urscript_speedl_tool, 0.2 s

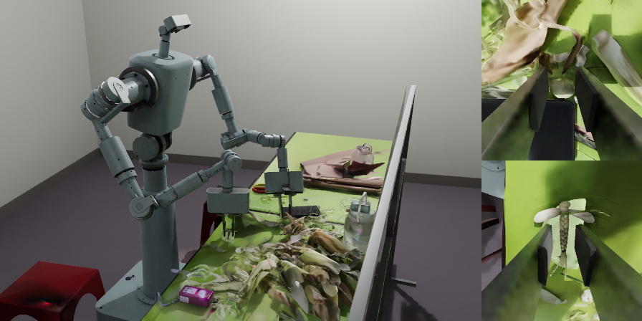R -46 872 1589, 1 100 1, 100 -1 -4, 24. L 184 859 1711, 5 85 -52, -100 -1 -10, 29. Camera 887, 0 34 94, 100 0 0

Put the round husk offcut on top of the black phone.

speedl(in_tool([-0.015, -0.005, -0.092, 0.00, 0.00, 0.02]), a=5) # right
rq_move(185) # right
speedl(in_tool([-0.007, 0.002, -0.037, -0.01, -0.05, -0.01]), a=5) # left
rq_move(190) # left
